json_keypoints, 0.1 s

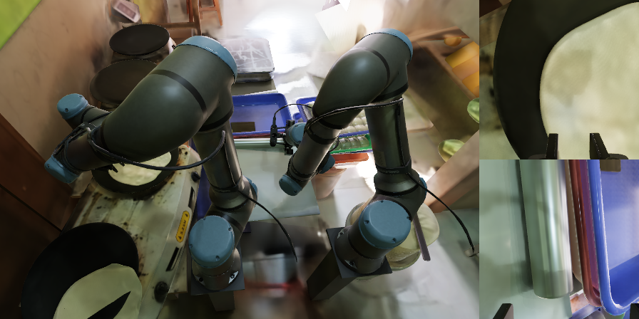R 525 -106 106, 63 -5 -77, 76 -13 63, 88. L 365 569 208, 7 -3 -100, 76 -64 7, 28. Camera -260 182 1013, 60 -6 -80, -10 -99 0
{"right": {"points": [449.1, -100.2, 198.5, 483.7, -99.3, 71.6, 566.0, -113.0, 139.5]}, "left": {"points": [356.6, 572.6, 328.0, 383.3, 553.4, 210.2, 346.8, 584.1, 206.6]}}

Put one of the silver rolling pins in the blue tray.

{"right": {"points": [438.7, -100.5, 183.5, 474.6, -103.1, 57.0, 556.8, -109.3, 126.2]}, "left": {"points": [356.6, 572.3, 328.1, 383.3, 553.4, 210.2, 347.0, 583.9, 206.7]}}
